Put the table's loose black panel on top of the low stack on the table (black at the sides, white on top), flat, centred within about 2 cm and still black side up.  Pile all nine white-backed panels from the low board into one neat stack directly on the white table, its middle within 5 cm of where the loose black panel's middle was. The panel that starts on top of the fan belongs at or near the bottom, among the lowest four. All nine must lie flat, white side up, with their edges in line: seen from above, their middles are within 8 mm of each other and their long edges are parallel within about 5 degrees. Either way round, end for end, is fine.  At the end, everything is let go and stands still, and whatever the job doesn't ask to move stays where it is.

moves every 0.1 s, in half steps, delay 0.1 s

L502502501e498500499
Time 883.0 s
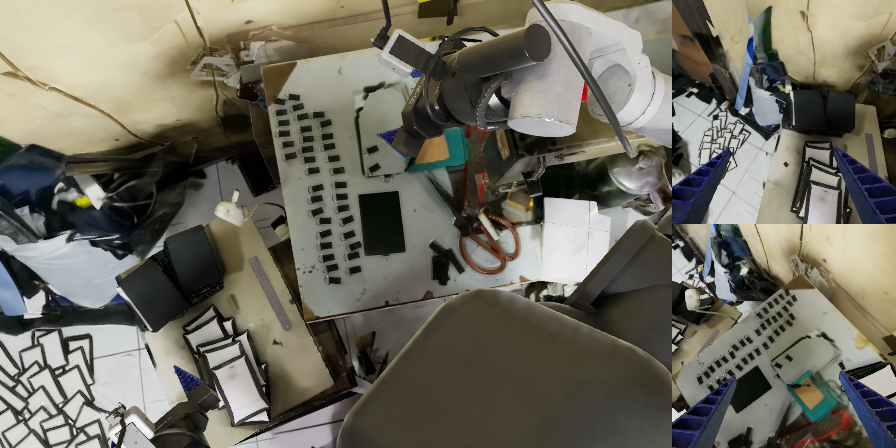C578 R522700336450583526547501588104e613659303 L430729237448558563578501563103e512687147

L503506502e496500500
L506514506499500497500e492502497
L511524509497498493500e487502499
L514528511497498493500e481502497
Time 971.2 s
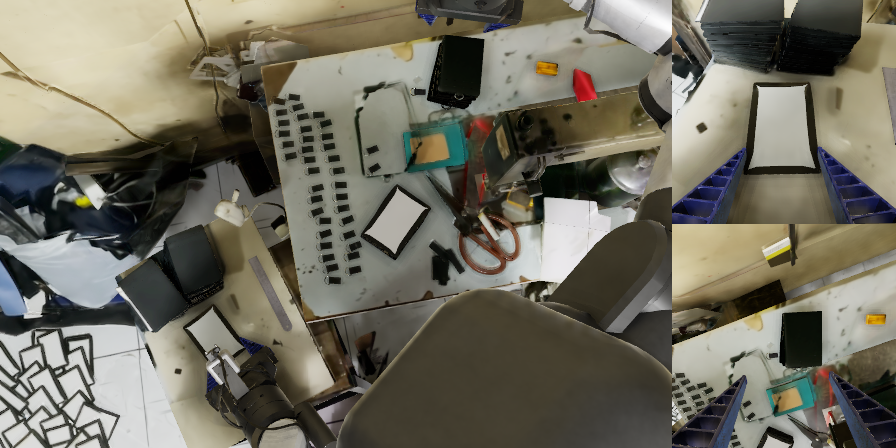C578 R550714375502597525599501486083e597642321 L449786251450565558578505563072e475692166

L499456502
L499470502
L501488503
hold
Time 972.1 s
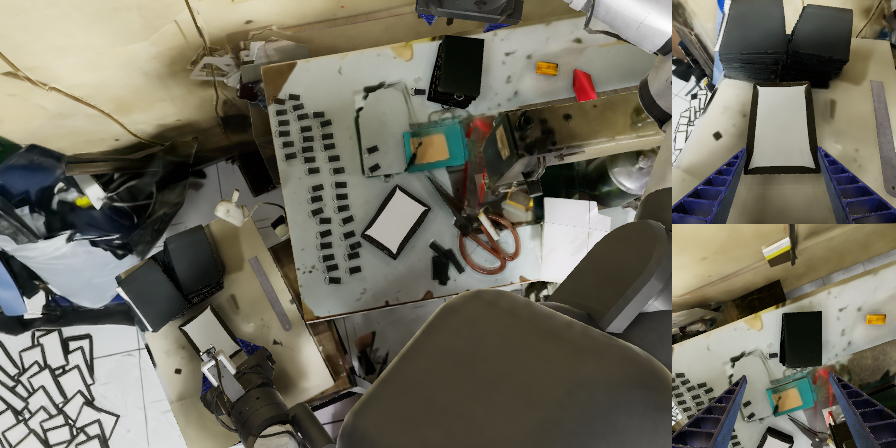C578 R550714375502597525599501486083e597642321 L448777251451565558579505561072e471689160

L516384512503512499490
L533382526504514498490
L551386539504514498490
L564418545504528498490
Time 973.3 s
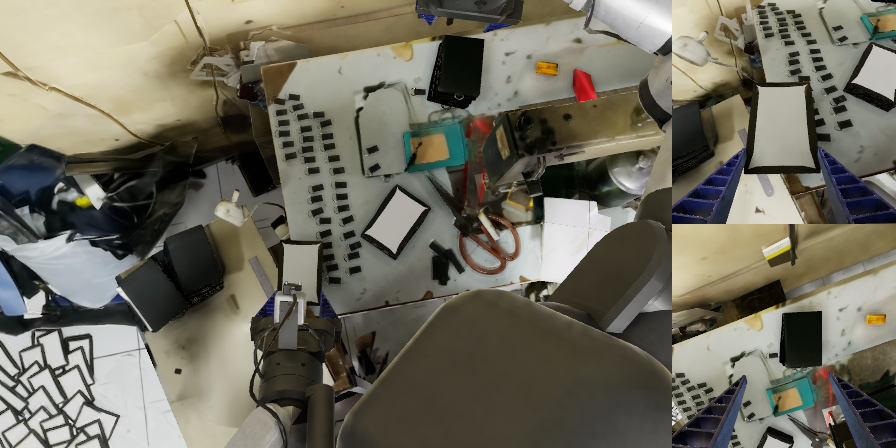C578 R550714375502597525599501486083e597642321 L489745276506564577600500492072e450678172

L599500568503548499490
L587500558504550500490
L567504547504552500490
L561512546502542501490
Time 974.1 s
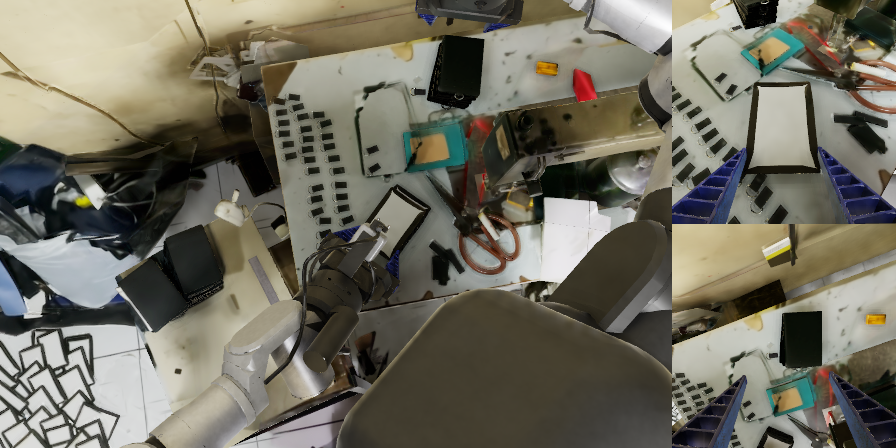C578 R550714375502597525599501486083e597642321 L522749298548561564580500440072e451669210

L510524506
L501514503
L502504501
hold
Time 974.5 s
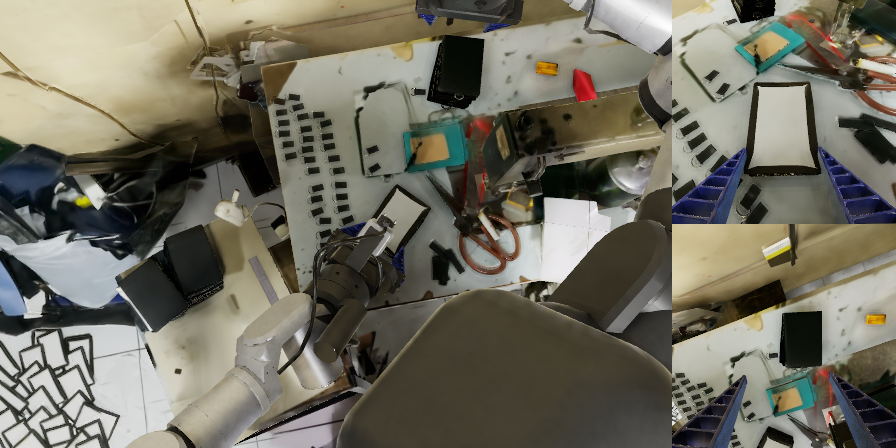C578 R550714375502597525599501486083e597642321 L524753299547561564581500441072e455672213

hold
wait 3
L500500500500500500514
L500500500500500500512
L500500500500500500508
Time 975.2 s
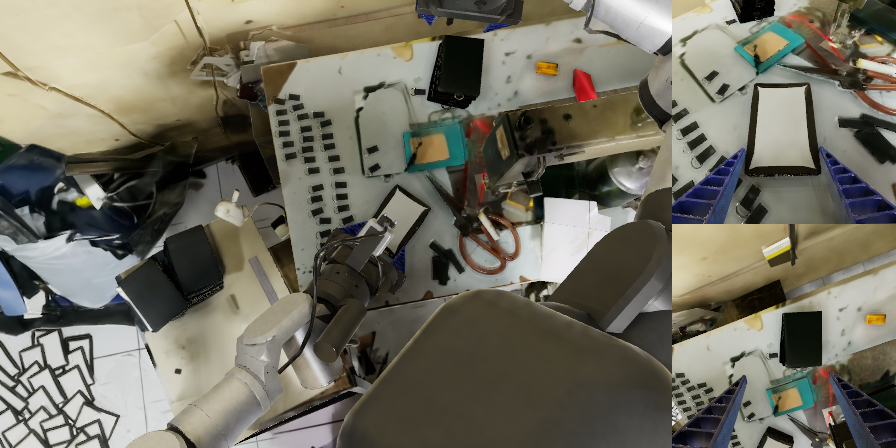C578 R550714375502597525599501486083e597642321 L524753299547561564580500440079e455672213

hold
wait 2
L496488495
L494474491
L480454475
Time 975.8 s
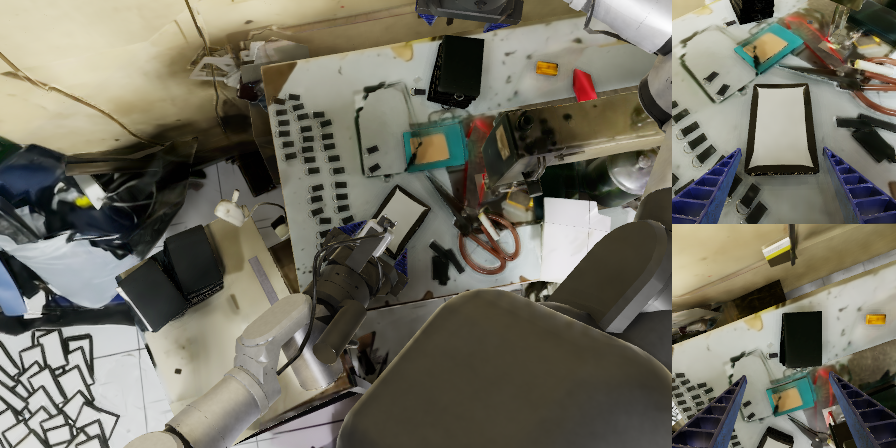C578 R550714375502597525599501486083e597642321 L523751299547561563580500440083e453670212

L471438460
L460440444
L460446436
L454452430
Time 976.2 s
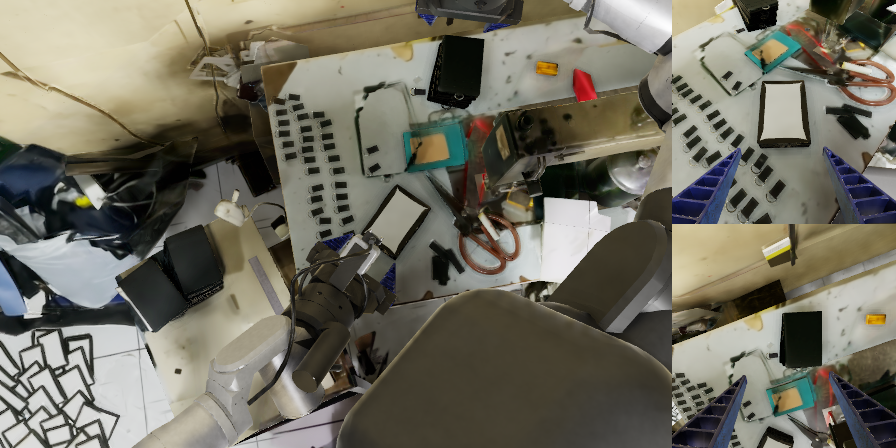C578 R550714375502597525599501486083e597642321 L516741289547561564580500441083e443664204

L454454430
L463464443
L474474455
L486484477
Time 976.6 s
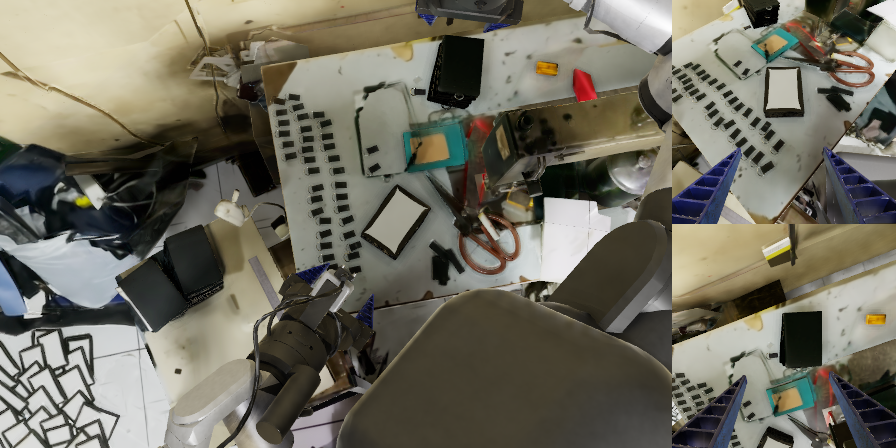C578 R550714375502597525599501486083e597642321 L507733277547561564581500441083e434657192

L495496492
hold
hold
hold
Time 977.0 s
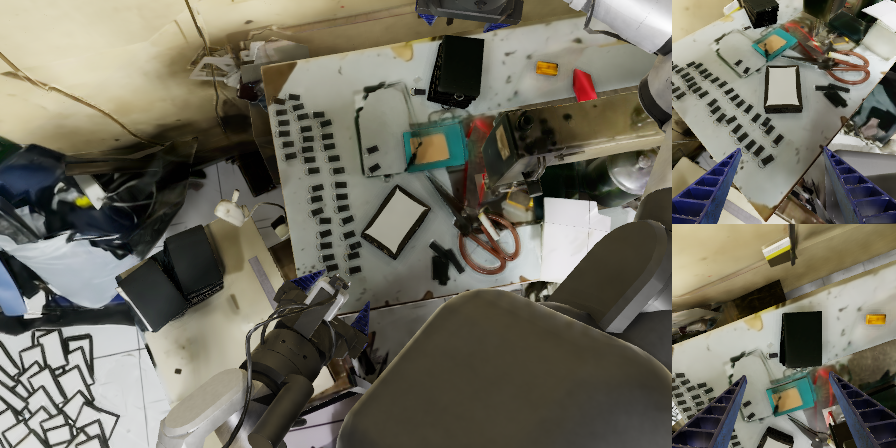C578 R550714375502597525599501486083e597642321 L506731275547561564580500441083e433655189

hold
hold
hold
hold
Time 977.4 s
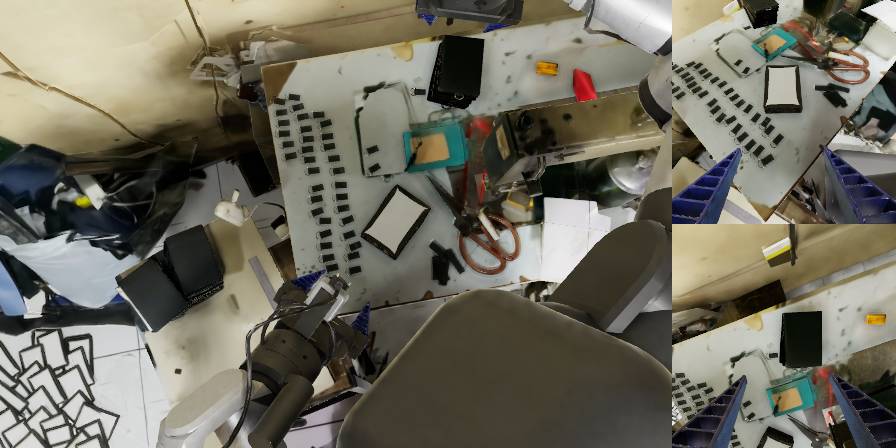C578 R550714375502597525599501486083e597642321 L506731275547561564580500440083e433655189

hold
hold
hold
hold
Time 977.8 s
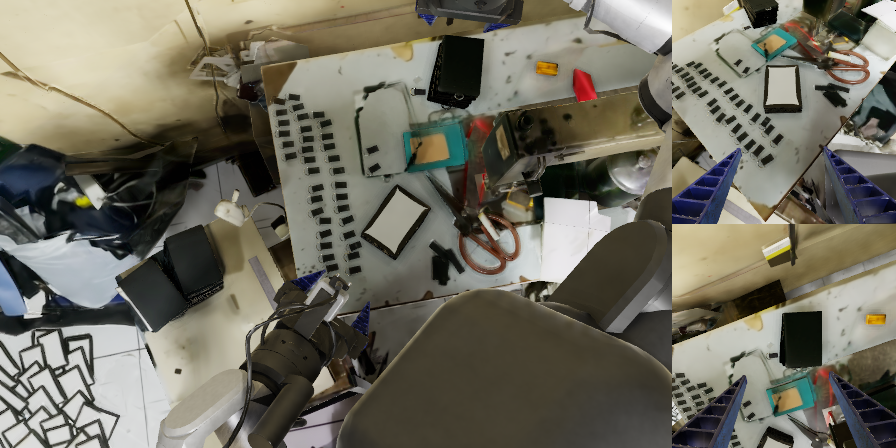C578 R550714375502597525599501486083e597642321 L506732275547561564580500440083e433655189

hold
hold
hold
hold
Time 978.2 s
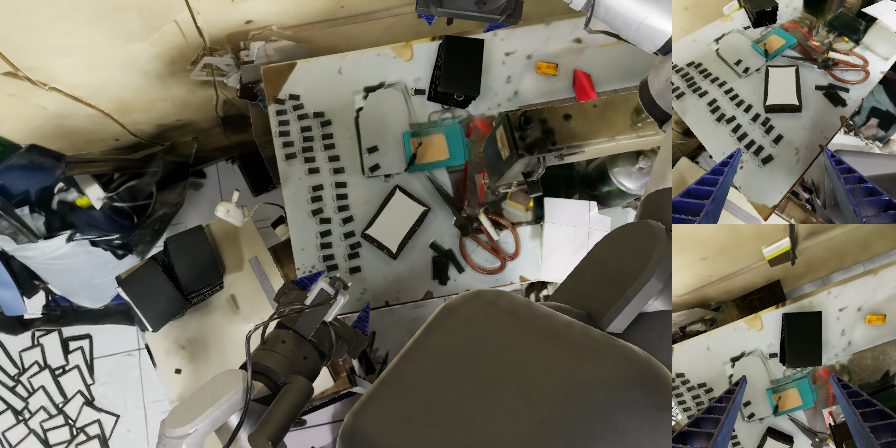C578 R550714375502597525599501486083e597642321 L506732275547561564580500440083e433655189

done
